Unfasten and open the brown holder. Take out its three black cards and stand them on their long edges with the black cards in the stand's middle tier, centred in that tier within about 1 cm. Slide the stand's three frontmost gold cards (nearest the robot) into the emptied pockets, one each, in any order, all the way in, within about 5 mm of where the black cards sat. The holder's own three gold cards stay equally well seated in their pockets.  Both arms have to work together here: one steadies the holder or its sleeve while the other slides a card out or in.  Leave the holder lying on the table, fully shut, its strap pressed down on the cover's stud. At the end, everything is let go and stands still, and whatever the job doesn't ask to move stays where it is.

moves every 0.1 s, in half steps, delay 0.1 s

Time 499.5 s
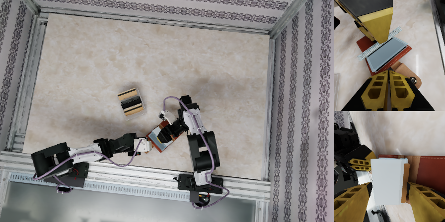C579 R495852288438568461549572548067 L478855284574565516508514401000

R497500478486502502500 L516486500502504496500
R497500478486502502500 L516486500501502494500
R495500478486502502500 L516486500501502494500
R495500478486502502500 L516486500501502494500
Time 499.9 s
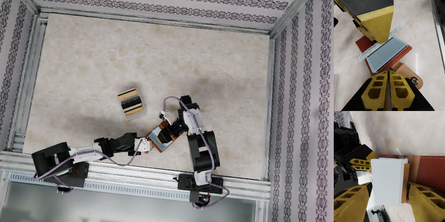C579 R495852288438568461549572549067 L478855284573566515507514401000

R495500478486502502500 L503486496501502494500
R495500478486502502500 L493486491501502492500
R495500478486502502500 L484486488501500492500
R495500478486502502500 L476486485501500494500
R495500478486502502500 L470488482
R496500480486502502500 L474488487
R498500480486502500500 L480488488
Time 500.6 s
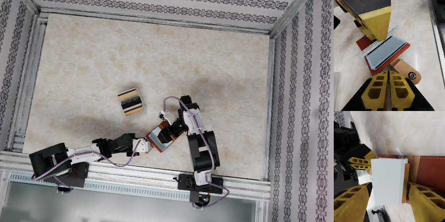C579 R495852287438568461549573548067 L476854283574565515507514401000

R498502480486502500500 L484486488
R498502480488502499500 L486480488
R498502480488502499500 L488478487
R498502480488502499500 L486486488
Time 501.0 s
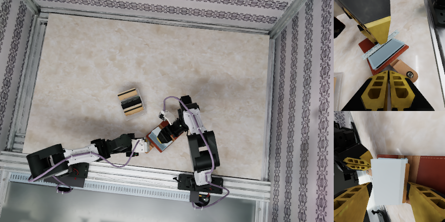C579 R495851287438567461549573548067 L476852283576563515507515401000

R498502480488502499500 L487494490
R498502480488502499500 L487496492
R498502480488502499500 L489494493
R498502480488502499500 L491492493
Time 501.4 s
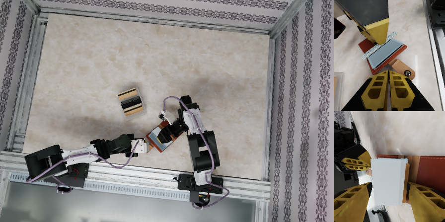C579 R495851287437567461549573548067 L476852282576564515507515401000

R498502480488502499500 L491492493
R498502480488502499500 L491494495
R500502480488502499500 L492500499
R500502480488502499500 L490508501
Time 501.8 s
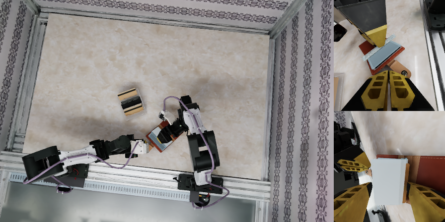C579 R495851287437567460548573548067 L476850281577563514506514401000

R500502480488502499500 L490510499
R500502480488502499500 L492508501
R500502480488502499500 L494508501
R500502480488502499500 L496504500
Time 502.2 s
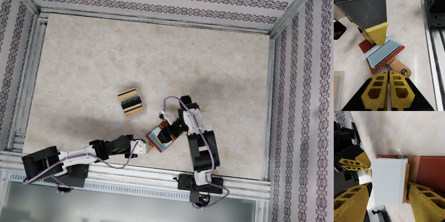C579 R495851287437567460548573548067 L475850281576564514507514401000

R500502480488502499500
R500502480488502499500
R500502480488502499500
R500502480488502499500
R500502480488502499500 L509490509
R500502480488502499500 L516482516
R500502480488502497500 L523484521
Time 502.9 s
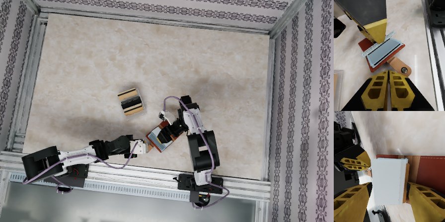C579 R495851287437567460548574548067 L474851281575565514507514401000

R500502480488502497500 L531482526
R500502480488502497500 L532488528
R500502480488502497500 L525502525
R500502482490502499500 L518516516
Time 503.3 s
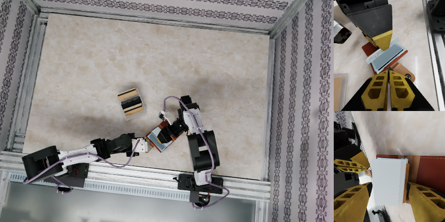C579 R495851287437567460548574547067 L477848283576563516509514401000

R500502482490502499500 L516518512
R500502482490502499500 L515516510
R500502482490502497500 L518512512502504496500
R500502482490502497500 L520510512501504494500
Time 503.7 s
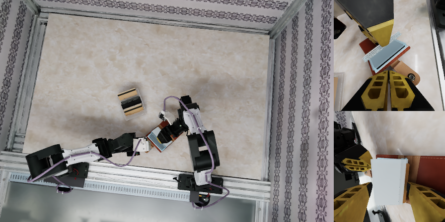C579 R495851287437567460548574547067 L477852284574566515508514401000

R500502482490502497500 L517512510501504494500
R500502482490502497500 L515514508501504494500
R500502482490502497500 L515518506501506494500
R500502482490502497500 L513514505502506496500
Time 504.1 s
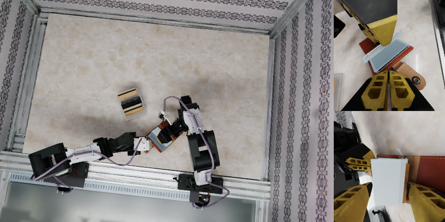C579 R495851287437567460548574547067 L477853285574565516509514401000

R500502482490502497500 L513510505502504496500
R500502482490502497500 L515504506501504494500
R500502482490502497500 L515506506501504494500
R500502482490502497500 L515504506501504494500
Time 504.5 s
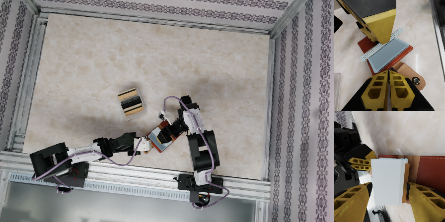C579 R495851287437567460548574547067 L477854284574566515508514401000

R500502482490502497500 L515504506501504494500
R500502482490502497500 L515504506502504496500
R500502482490502497500 L515504506502504496500
R500502482490502497500 L515500508503504494500
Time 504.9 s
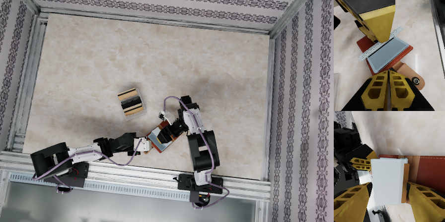C579 R495851287437567460548574547067 L477855284574566515508513401000

R500502482490502497500 L515496508503502494500
R500502482490502497500 L515496508503502494500
R500502482490502497500 L515496508503502494500
R500502482490502497500 L515496508503502494500
R500502482490502497500 L504494500503502494500
R500502482490502497500 L491490491503502494500
R500502482490502497500 L489482489501502494500
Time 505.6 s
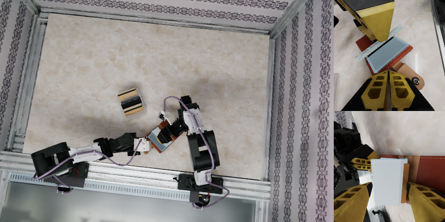C579 R495851287437567460548574547067 L477855284574566515507514401000

R500502482490502497500 L487472490
R500502482490502497500 L499456494
R500502484490502497500 L502454496
R500502484490500497500 L508470503
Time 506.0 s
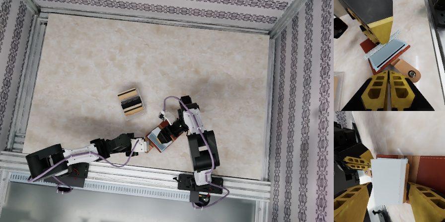C579 R495851287437566460548574547067 L476851284576563516508515401000

R502502484490500497500 L522478512
R502502484492500497500 L532482518
R502502484492500497500 L537490522
R502502484492500497500 L526502515
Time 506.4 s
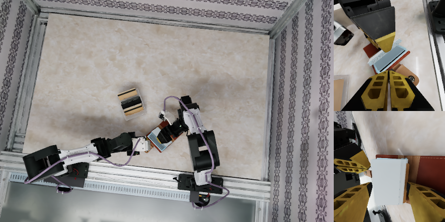C579 R495851287436566460548574547067 L479847285577562516508515401000

R502502484492500497500 L518510514498502504500
R502502484492500497500 L516510514
R502502484492500497500 L520510516
R502502484492500497500 L524506519
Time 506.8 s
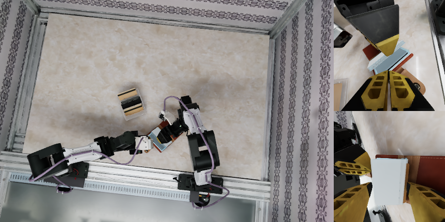C579 R495851287436566460548574547067 L480849286576564516508514401000

R502502484492500497500 L524500517
R502502484492500497500 L527496521
R502502484492500497500 L531496524
R502502484492500497500 L534492528
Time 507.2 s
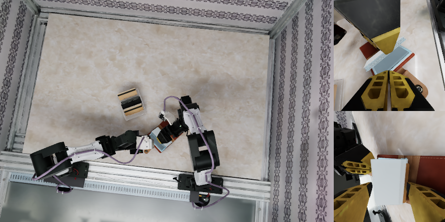C579 R495851287437566460548574547067 L480852286574566513506512401000

R500502484492500497500 L534486528505500493500
R500502484492500499500 L529484527505498493500
R500502484492500499500 L529482527507498493500
R500502484492500499500 L527484527507498493500
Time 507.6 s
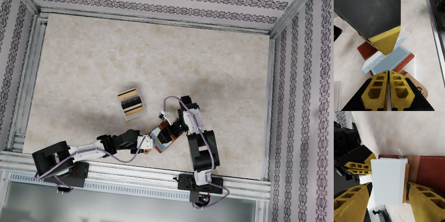C579 R495851287437566460548574547067 L481853286574566511505511401000

R500502484492500499500 L527484527507498493500
R500502484492500499500 L527482527507498493500
R500502484492500499500 L527482527507498493500
R500502484492500499500 L527482527507498493500
R500502484492500499500 L516484516507498493500
R500502484492500499500 L503486508507498493500
R500502484492500499500 L494486499507498493500
R500502484492500499500 L485488492507498493500
R500502484492502499500 L481490490505496495500
R500502484492500499500 L485484492
R500502484492500499500 L493476495
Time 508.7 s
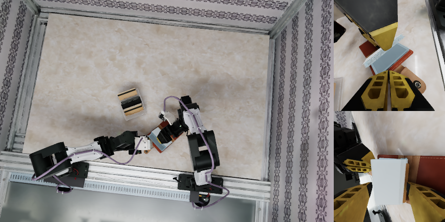C579 R495851287437566460548574547067 L479852285575564513506513401000

R500502484492500499500 L500468500
R500502484492500497500 L498466500
R500502484492500497500 L500474498
R500502484492500497500 L502480500
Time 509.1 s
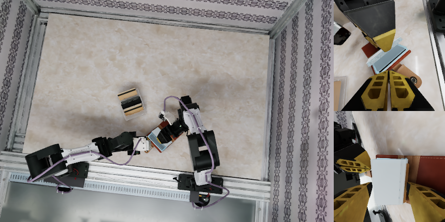C579 R495851287437566460548574546067 L478849284576563514507514401000

R502502484492500497500 L506482501
R502502484492500497500 L508482501
R502502484492500497500 L508480503
R502504484492500497500 L510480503
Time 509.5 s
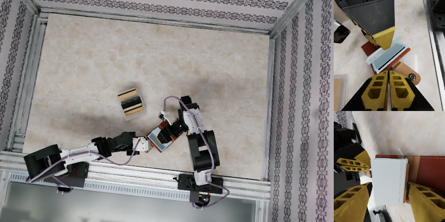C579 R495851287436566460548575546067 L477849284575565514507514401000

R502504486492500497500 L510480503
R502504486494500497500 L508484501
R502504486494500497500 L504492500
R502504486494500497500
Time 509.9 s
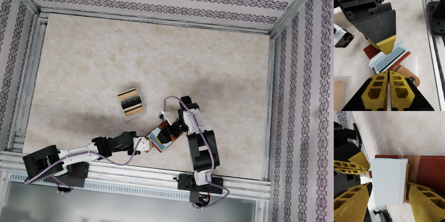C579 R494851287436565460548575546067 L479847284576563515507514401000

R502504486494500497500
R503504488494500497500
R503504488494500497500
R503504488494500497500
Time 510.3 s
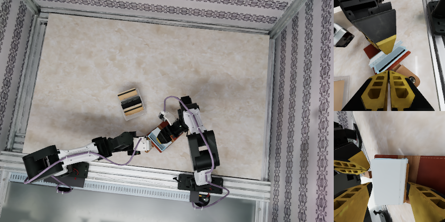C579 R494851287436565460548575546067 L478847284576564515507514401000

R503504488494500497500
R503504488494500497500
R503504488494500497500 L502498502500500484500
R503504488494500497500 L502496502498498468500
R503504488494500497500 L502496502498496454500
R503504488493500495500 L502498500496496448500
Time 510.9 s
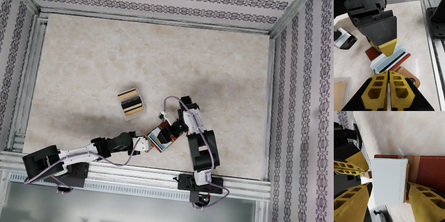C579 R494851287436565460548575545067 L479846284580558516510514401000

R503504488493500495500 L511496505496496452500
R503504488494500497500 L515486508499498456500
R503504488494500497500 L517478510500500464500
R503504490493500495500 L517480510501502474500
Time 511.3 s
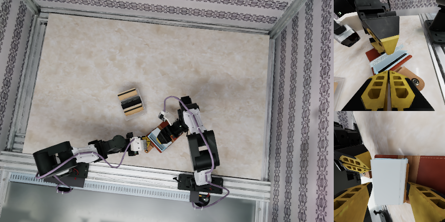C579 R494851286436565459547575545067 L479848285588544518515511402000

R503504490495500495500 L509488505500504484500
R503504490495500495500 L502496500499504490500
R503504490495500495500 L500502500499504494500
R503504492495500495500 L498506500498504496500
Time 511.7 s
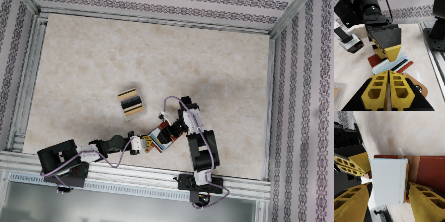C579 R494851286436565459547576545066 L481846286591537519516510402000

R503504492496500497500 L498508500
R503504492496500497500 L498508498
R505504491495500495500 L498506498
R505504491495500495500 L496506498
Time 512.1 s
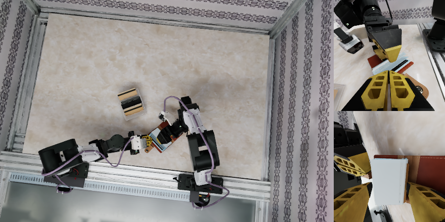C579 R494851286436565459547576545066 L481846286592536518515509402000

R503504492496500497500 L496504498
R503504492496500497500 L496506498
R505504491495500495500 L494506497
R505504491495500495500 L494506499
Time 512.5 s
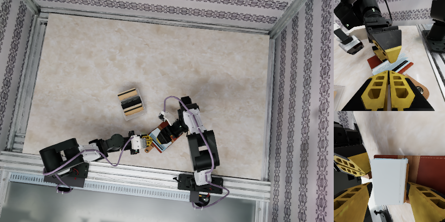C579 R494851286436565459547576545066 L482846286592535517515509401000

R505504491495500495500 L494508499
R505504491495500495500 L496506500
R505504491496500497500 L498504500
R505504491496500497500 L498504500
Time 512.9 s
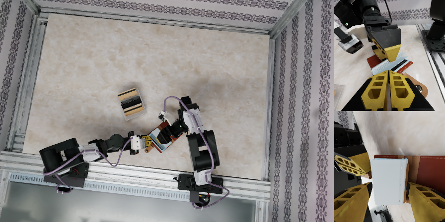C579 R494851286436565459547576545066 L481846286592535516514509401000

R505504491495500495500
R505504491495500495500
R505504491
R505504491
R505504491495500495500 L500506502
R505504491495500495500 L502510504
R505504491 L503512506
R505504491 L505512505
R505504491 L507506505
R505504493 L507506505
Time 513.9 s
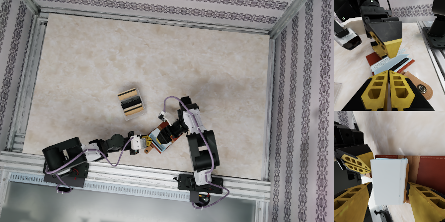C579 R494851286436565459548576545066 L481849286591537516514508401000

R505504493 L507504505
R505504493 L507508505
R503504494 L506512503
R503504494 L506514503
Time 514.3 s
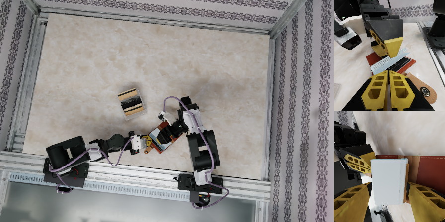C579 R494851286436565459548576545066 L481850286592535517515509401000

R503504494 L504512503
R503504494 L504510503
R503502494 L504508502
R503502494 L502508502
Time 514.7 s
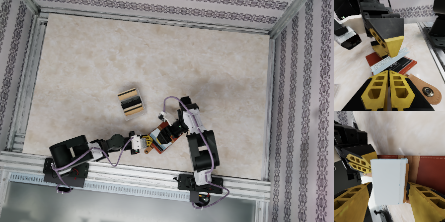C579 R494851286436565459548575545066 L482851286592534517515509401000

R503502494 L502508502
R503502494 L502508502
R503502494 L502508502
R503502494 L502508502
R503502494 L502506502
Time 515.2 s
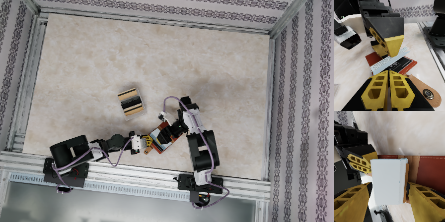C579 R494851286436565459548575545066 L482851286592534517515509401000

R503502494 L502504502
R503502494 L502504502
R503502494 L502504502
R503502494 L502504502
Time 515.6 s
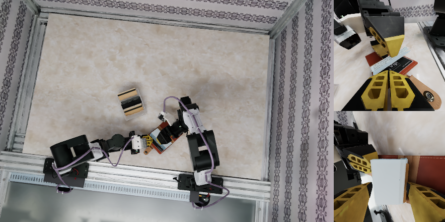C579 R494851286436565459548575545066 L482851286592535517515509401000

R503502494
R503502494
R503502494
R503502494
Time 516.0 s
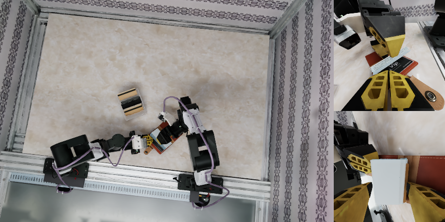C579 R494851286436565459548575545066 L482851287592535517515509401000

R503502494
R503502494
R503502494
R503502494496500497507
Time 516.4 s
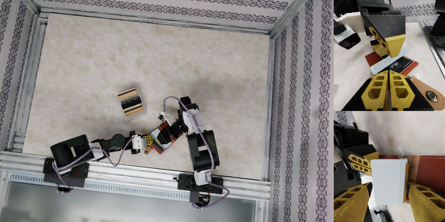C579 R494851286436565459548575545066 L482851287592535517515509401000

R503502494
R503502494
R503502494 L502500502
R503502494 L507500505
